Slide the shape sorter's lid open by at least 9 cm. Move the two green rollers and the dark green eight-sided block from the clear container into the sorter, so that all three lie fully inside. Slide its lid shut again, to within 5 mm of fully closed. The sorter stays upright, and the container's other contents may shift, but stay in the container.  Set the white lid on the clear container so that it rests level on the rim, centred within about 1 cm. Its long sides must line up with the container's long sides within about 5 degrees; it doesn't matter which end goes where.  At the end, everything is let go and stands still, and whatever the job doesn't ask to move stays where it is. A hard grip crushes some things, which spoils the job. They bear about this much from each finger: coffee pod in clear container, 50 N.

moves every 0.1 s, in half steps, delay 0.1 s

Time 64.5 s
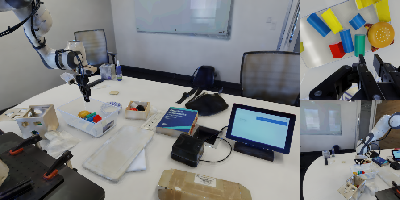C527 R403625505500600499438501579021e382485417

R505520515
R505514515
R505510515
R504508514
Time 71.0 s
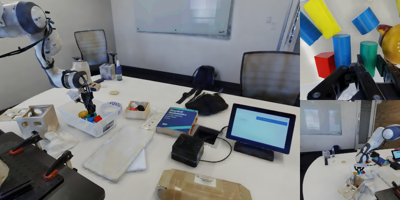C527 R405651505501600500436501577028e384504424

R500504500500500500473
R500504500500500500473
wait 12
R500480500
R500458500
R500422500
R499386497
R500348493
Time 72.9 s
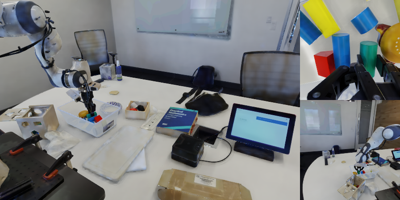C527 R405648507501600501436499577028e384501423

R497324482
R497358470495500501490
R489358456493500500490
R481360447491500499490
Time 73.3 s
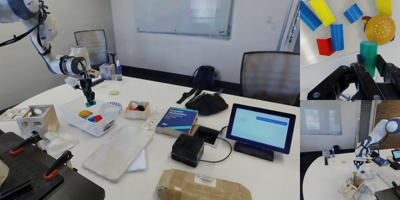C527 R405628511499600503437497577028e383490419

R457378435492498498490
R437392426492498498490
R424412420492498498490
R417438413493500496490
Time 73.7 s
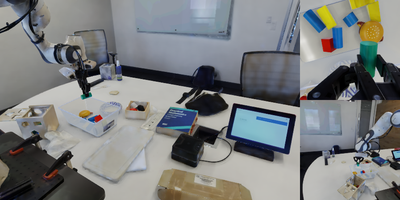C527 R398615508499600503435497576028e381479414

R414456410493500496490
R416468411493500496490
R417474413
R418476419
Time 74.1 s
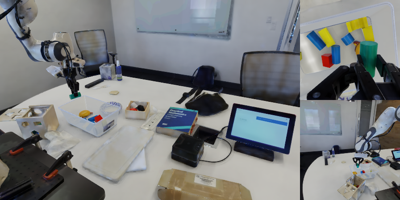C527 R385613499498600500433499574028e375473409

R419476422500502496490
R419474422
R417474421500500496490
R417472421
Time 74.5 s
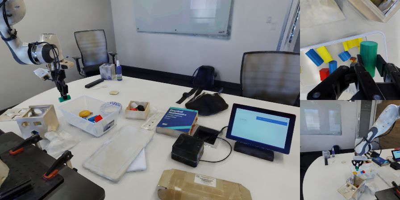C527 R372614492499600500432500574028e370469406

R418472423
R418474423501500498490
R419474424
R444476437
